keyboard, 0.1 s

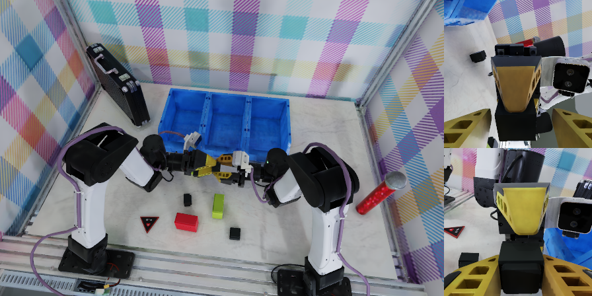R 0 713 416, -99 1 12, 11 -24 96, 31. L -12 707 419, 99 -1 -11, -3 -97 -24, 56. Camera 833, 2 82 57, 100 -2 0

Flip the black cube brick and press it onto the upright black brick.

R> d4 f2 s6 k1 e1 l4 x7 L> a7 f1 s1 i2 e1 j2
